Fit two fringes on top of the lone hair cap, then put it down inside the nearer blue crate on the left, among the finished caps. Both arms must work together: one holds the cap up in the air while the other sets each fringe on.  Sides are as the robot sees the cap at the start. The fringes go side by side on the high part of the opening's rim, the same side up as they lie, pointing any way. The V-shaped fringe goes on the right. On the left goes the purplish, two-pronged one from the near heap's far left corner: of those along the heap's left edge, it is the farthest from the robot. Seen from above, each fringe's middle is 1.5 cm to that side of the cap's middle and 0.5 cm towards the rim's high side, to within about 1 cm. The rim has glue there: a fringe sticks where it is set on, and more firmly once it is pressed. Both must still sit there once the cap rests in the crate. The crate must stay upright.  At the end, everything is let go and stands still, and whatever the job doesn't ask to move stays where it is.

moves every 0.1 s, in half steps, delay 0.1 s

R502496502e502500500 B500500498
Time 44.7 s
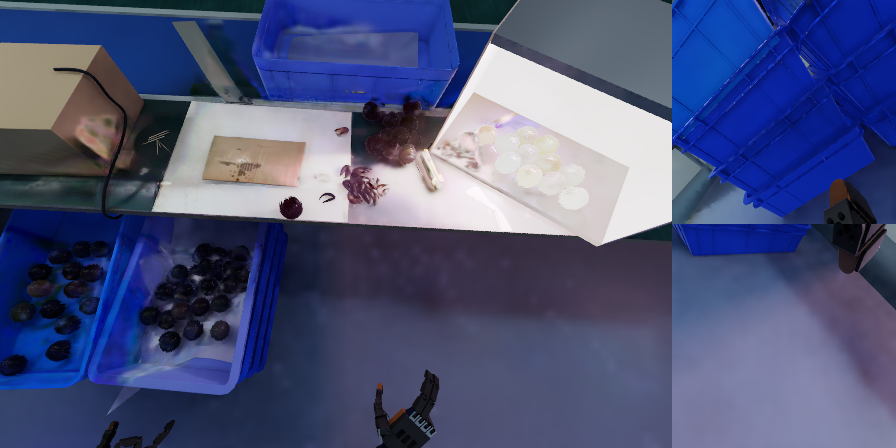C568 R558785201485570570402495483150e561758093 L305814169469537588595503532151e294763074 E500523

R512486510504498500500e512498504
R523474521510496500500e524494509
R531460529514494498500e534492513
R539446535518492499500e546488516
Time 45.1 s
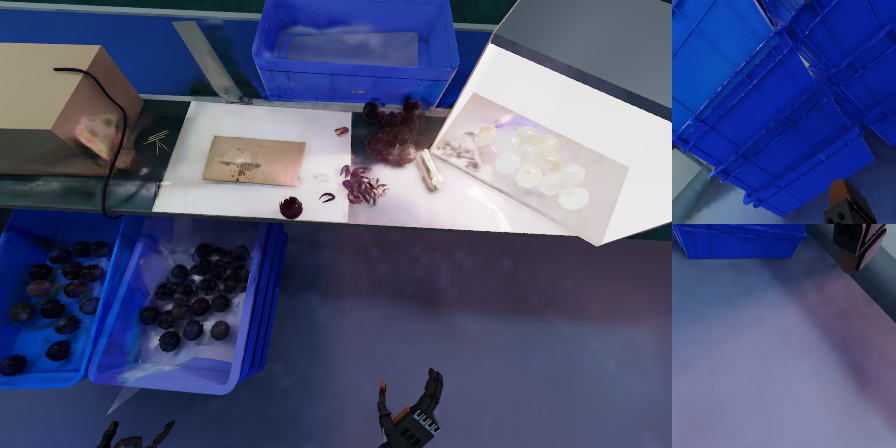C568 R562779205482564574402496480150e566756094 L305814170469537588595503532151e294763074 E500523

R547432540520490499500e557484518
R551418542522488499500e567478520
R553406542526484499500e573472520
R553394542526480495500e579464519
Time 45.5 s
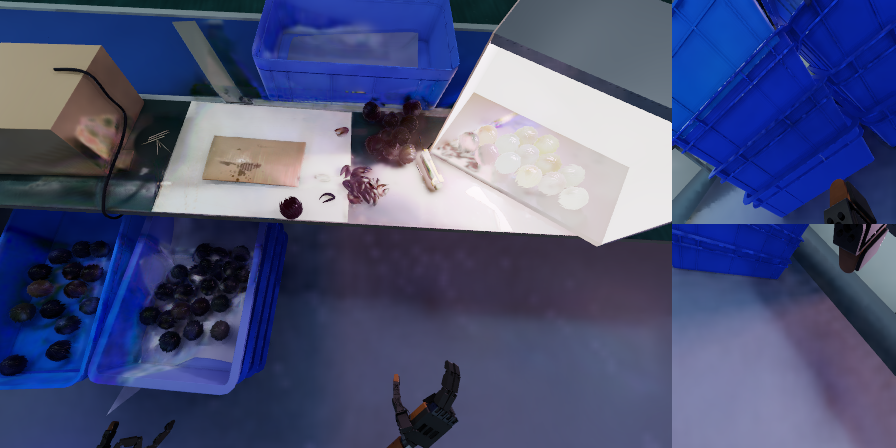C568 R573762214474550583405501469150e580751098 L305814170469537588595503532151e294763074 E500523

R549382538526478493500e585454519
R543374529526476495500e587444519
R533370523524472493500e590434515
R524366515522468491500e590424511
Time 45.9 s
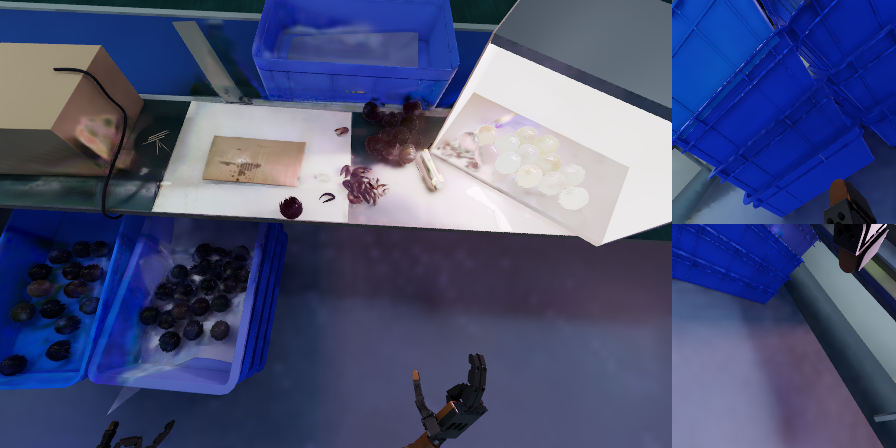C568 R581734221458534584413512452150e599739102 L305814170469537588595503532151e294763074 E500523

R514364506520466491500e588414507
R502368496516464489500e582404505
R492374488512462486500e576394498
R483380479508462486500e568386494
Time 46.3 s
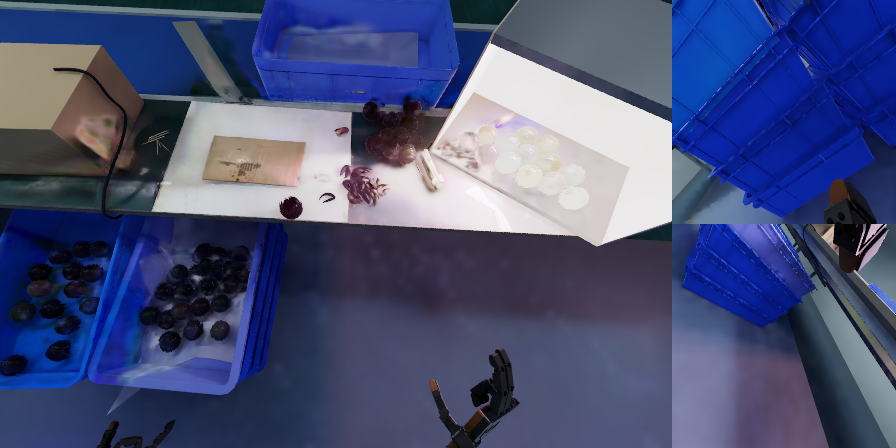C568 R581705220437527573432525431150e616719102 L305814170469537588595503532151e294763074 E500523

R475390471504462486500e558380488
R467404465498462486500e547374484
R461416459495464484500e535370479
R459428455491468484500e523370475
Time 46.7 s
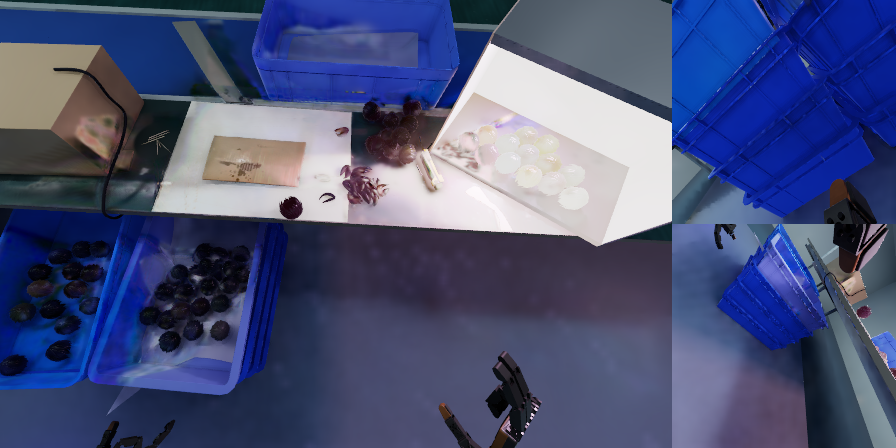C568 R574683212421534550459530414150e627692099 L305814170469537588595503532151e294763074 E500523

R457440455485470483500e511370470
R458450453482472485500e499372468
R460460453480476485500e487378468
R464468453478480487500e477380465
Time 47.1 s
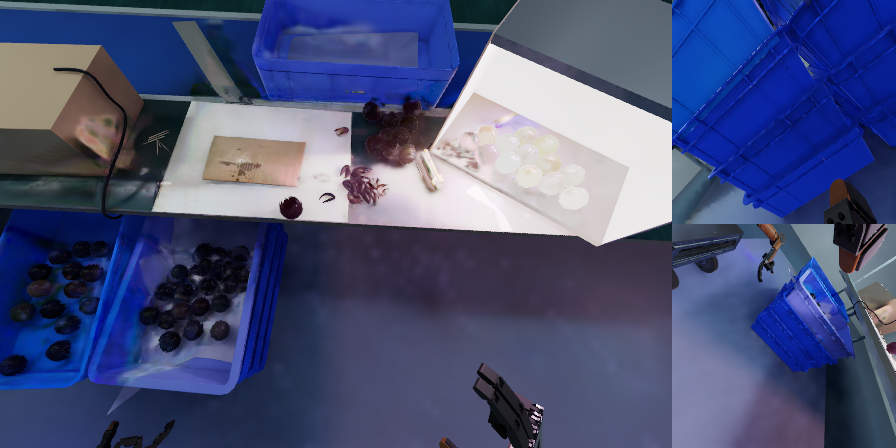C568 R564672202416548526482520404150e627665093 L305814170469537588595503532151e294763074 E500523

R465480455476484487500e467388465
R469484459474488487500e461398463
R473488461476492489500e455408463
R477492463478496491500e451418466
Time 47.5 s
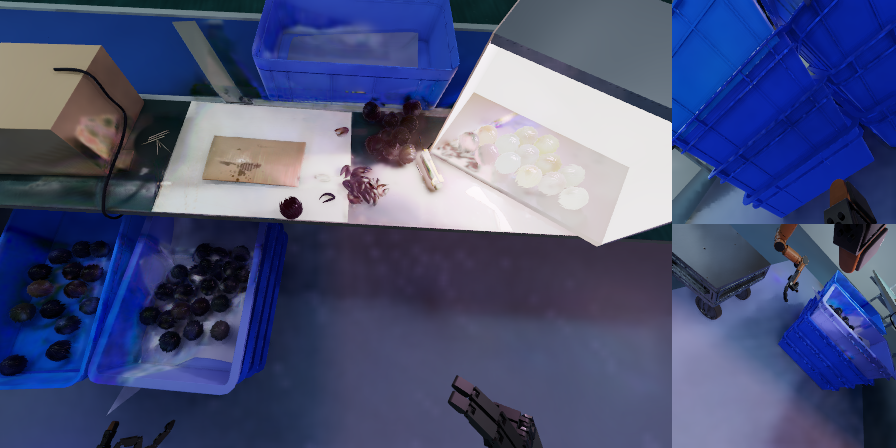C568 R557668192418557507493502400150e619642085 L305814170469537588595503532151e294763074 E500523

R481496467478498491500e449428468
R485498472480498493500e451438470
R487498476482500493500e453448474
R489500480484502493500e457456475
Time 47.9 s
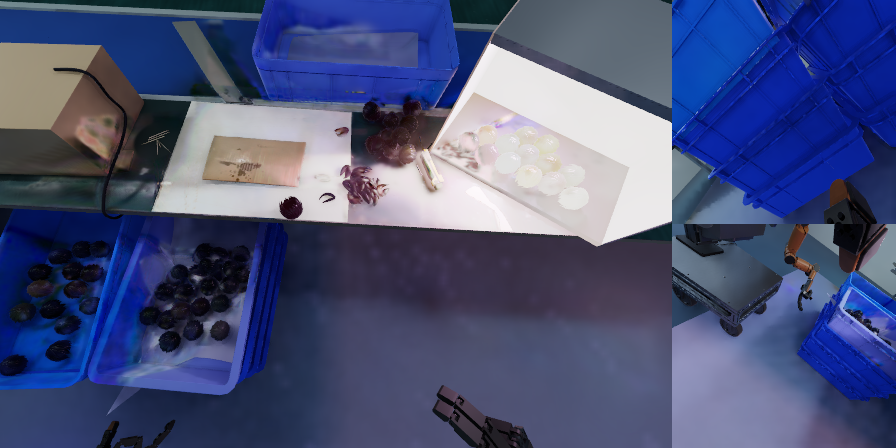C568 R553668185421561495494484401150e608627078 L305814170470537588595503532151e294763074 E500523

R493500484488502496500e463466481
R494500488492502498500e470474485
R496500490494502498500e478482489
R498500494e486490492
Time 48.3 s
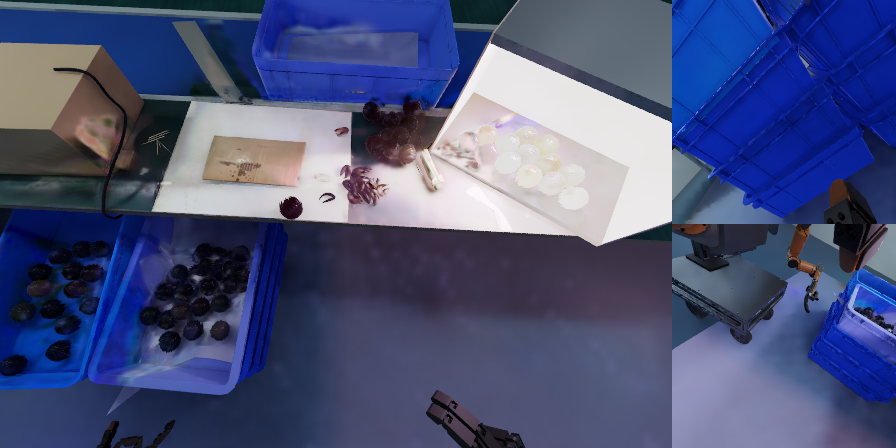C568 R552668182422562492492478403150e603622075 L305814170470537588595503532151e294763074 E500523

Re496496496
hold
hold
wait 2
R494500502500500500460 L506490506500500498460
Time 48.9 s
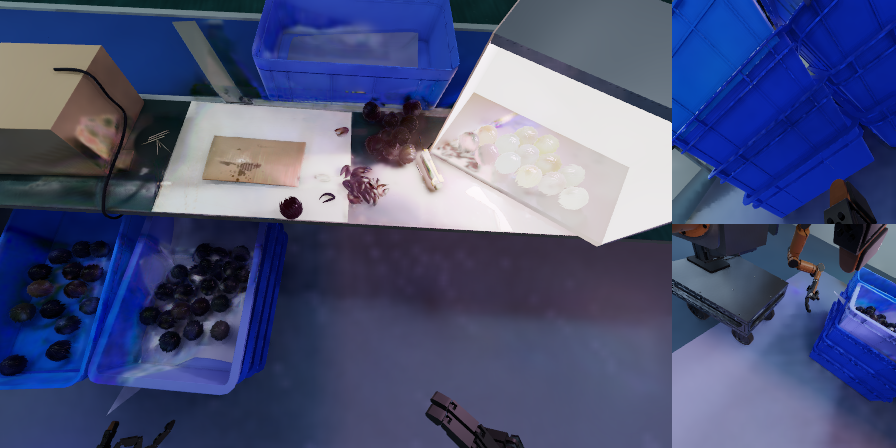C568 R552668182422562492492478403150e602621075 L305814170470537588595503532151e294763075 E500523

R488500502500500498460 L512482510500500498460
R486500502500498498460 L514478512502500498479
R486500502502498498460 L514478512502502498480
R486500502502498496487 L514480512e488496506
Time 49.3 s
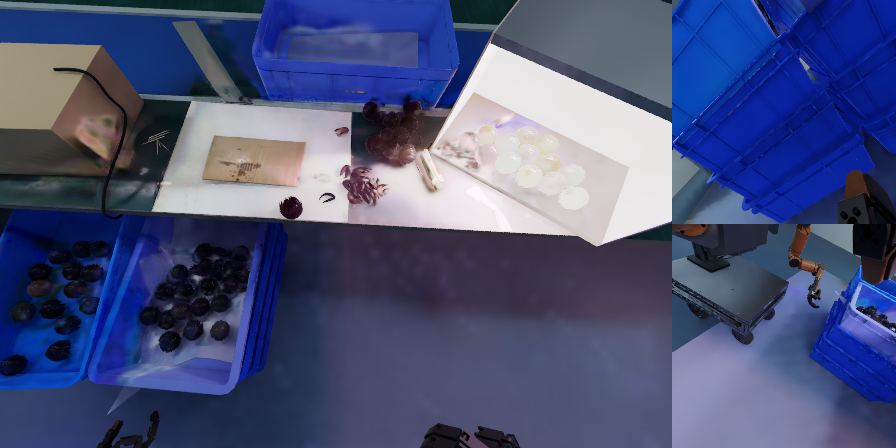C568 R548668183424564492493479402064e601621076 L308809173471537588595501531091e294762076 E500523

R486498502502498498488 L514480512502500498500e486496504
R486500504 L512480510
R486500502500498498500 L512480510500500498500
R486500502 L514480512
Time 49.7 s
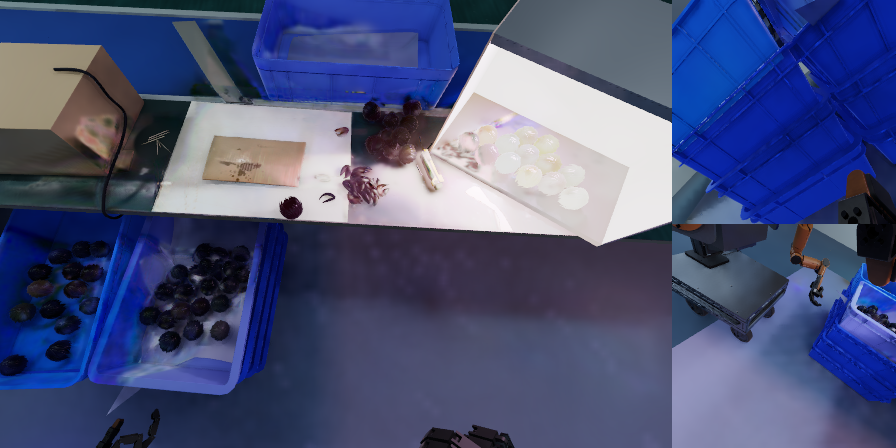C568 R546668183425565492494480402059e601621077 L311805175471537588595500531091e293762078 E500523

R486500502502498496500 L514478512502502496500
R486500502 L514478510
R486498502502500498500 L512478510
R486498502502498498500 L514478510500500498500
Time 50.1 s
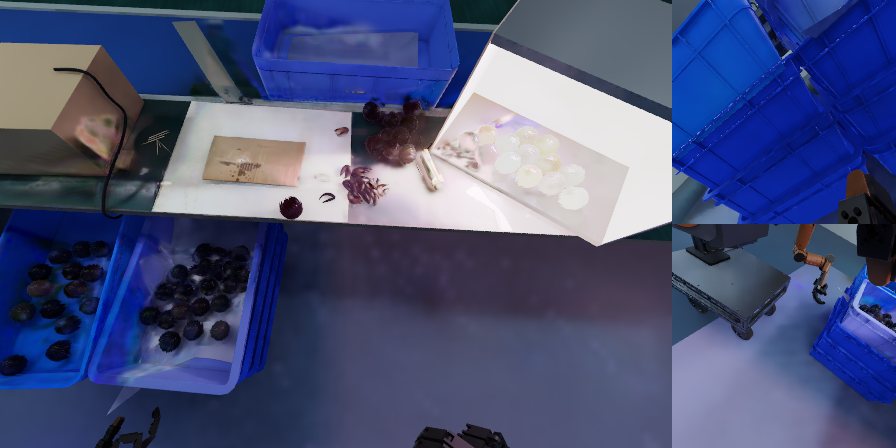C568 R543668184426567492494482402059e600620078 L314800177473537589595498530091e294762080 E500523

R486500502e506504502 L514478510e494496508
R486500502502498498500e506504502 L514478510502500498500e492496508
R484498501 L514480510502502498500
R486500502502498498500 L514480510500502496500
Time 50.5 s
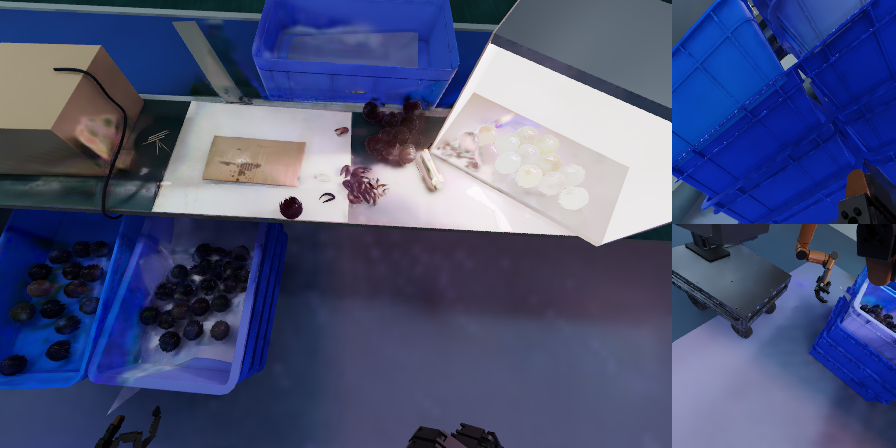C568 R540667184427568492495483402059e600620079 L317796179474537589595496530091e294761083 E500523

R486500502502498496500 L514478508
R486500504 L514478508
R486500502500498498500 L514478508502500498500
R486500502502498498500 L514478508502502496500
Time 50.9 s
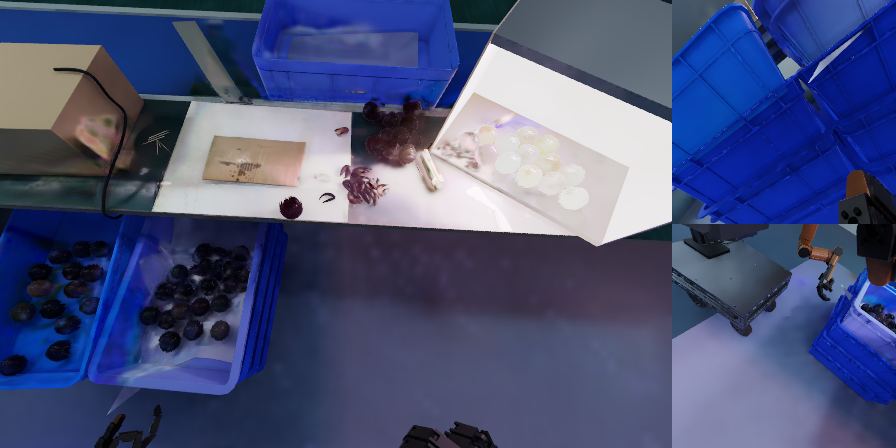C568 R537668184429570492496484401059e599620080 L320791181475537589595494530091e295760085 E500523

R486498502502498496500 L514478510
R484498501 L512476510
R486500502502500498500e504502504 L512478508500500498500
R486500502502498498500e506504504 L514478508500500496500
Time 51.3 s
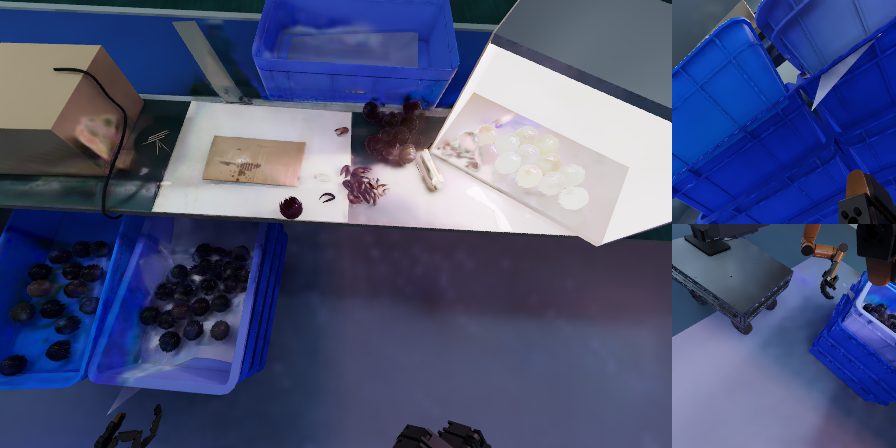C568 R534668185431572493496486401059e598619081 L322786183476538589595492529091e296760088 E500523

R486498502 L514476508
R486500502502498498500 L514476506500502498500
R486500502 L514478506e494496510
R486500502500498496500 L514478508502502498500e492496508
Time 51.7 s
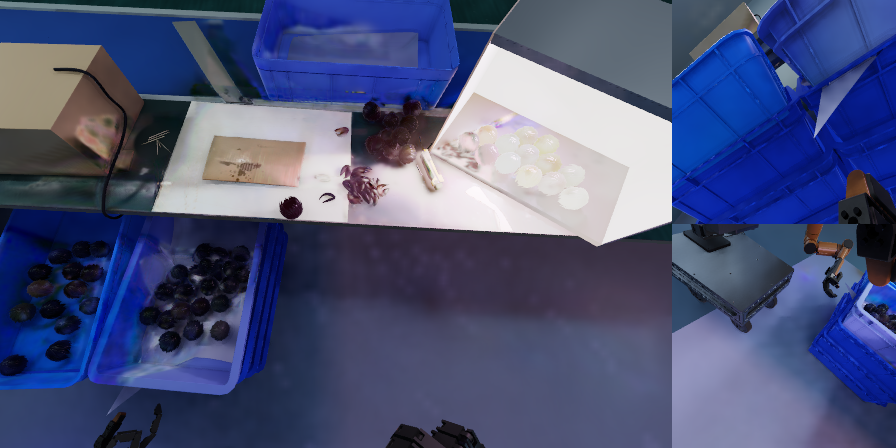C568 R531667185431572492498487401059e598619083 L326781184477538589595491528091e297759091 E500523

R486500502 L514478506
R486500504502498498500 L514476506500500496500
R486500502 L514478508
R486500502502500498500 L512478506
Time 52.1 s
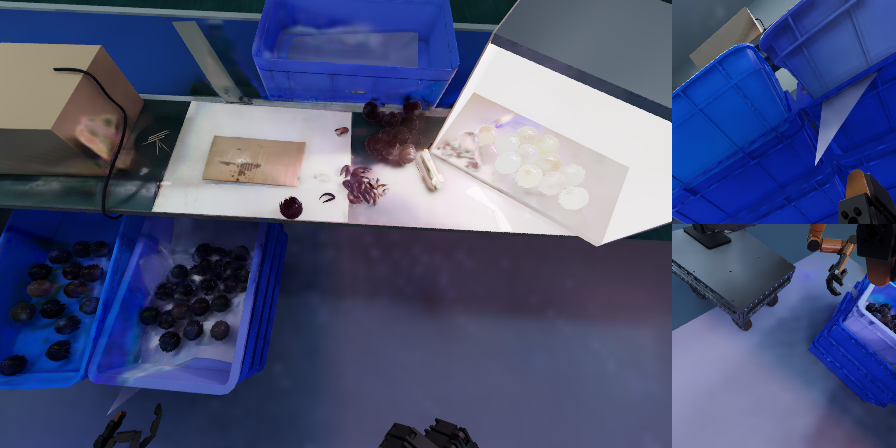C568 R527667186433574492499488401059e597618084 L329776186479538590595488528091e297758094 E500523

R486500502502498496500 L514476504500502498500
R484500502 L514476506
R486500502502498498500 L514476506500502498500
R486500502 L514476506e490494510
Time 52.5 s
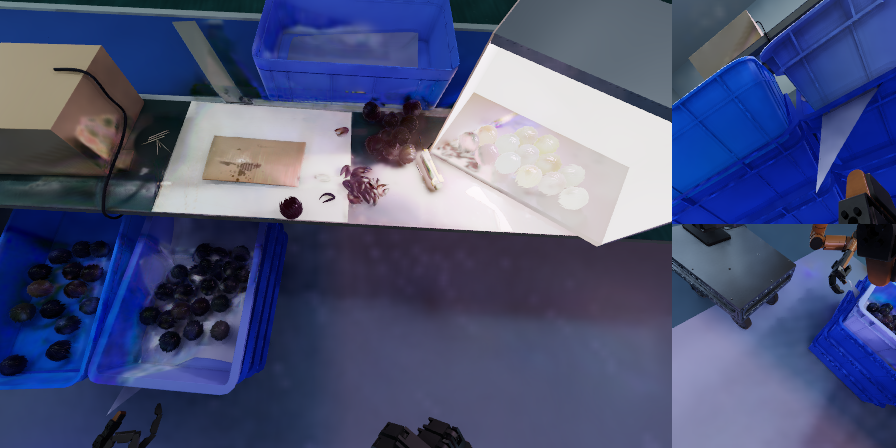C568 R524667186435575492500490401059e595617086 L332771187480539590596487526091e297757097 E500523

R486500502502498498500 L514476506500502496500e488494508
R486500502502498496500 L512478504
R486498502 L512478504
R486498502502498498500e502500504 L514476504500500498500
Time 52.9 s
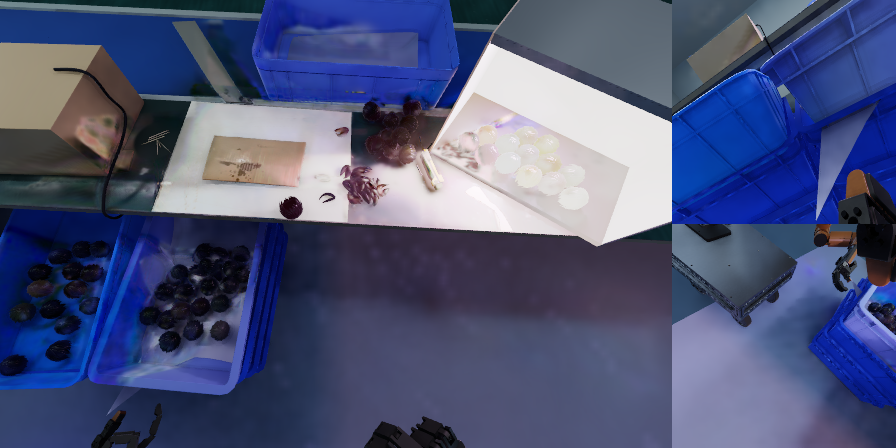C568 R521667187436577493501491400059e594617087 L334766188482539590596486526091e297755100 E500523

R486500502e502502506 L514476504500502496500
R486500502500498498500 L514476504
R486500502502498496500 L514476504
R486500504 L514476504500502498500e490492510
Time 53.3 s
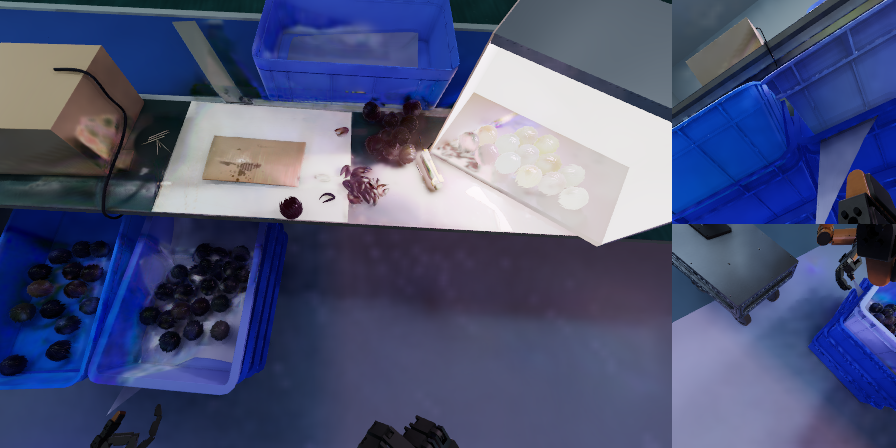C568 R518667187438578493502493400059e593616088 L337761189483540590596484525091e298754103 E500523

R484500502500498498500 L512476504e488492510
R484500502502498496500 L512478502500502498500
R486500502 L514476502
R486500502 L512476502
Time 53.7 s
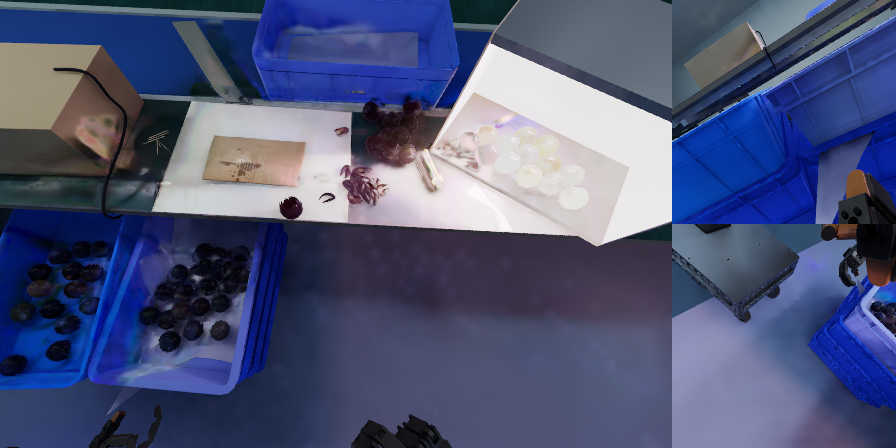C568 R515667188440579493503494400059e590615090 L340756190485540590596482524091e297752106 E500523

R486500502500498498500 L512476502500502498500
R486500502502498496500 L514476502
R486500502 L514476502500502496500e492492510
R486500502502498498500 L512474502e490492510
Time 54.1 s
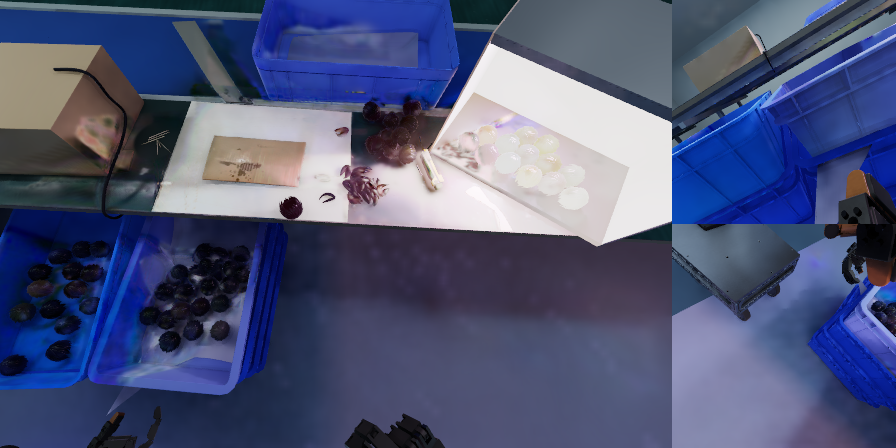C568 R512667188441581494503495400059e588615091 L344750190487541590595480522091e298750109 E500523

R486500502 L512476502
R486500502500498498500 L514476502500502498500
R486500502502498496500 L512476502
R486500502 L512476500500502498500
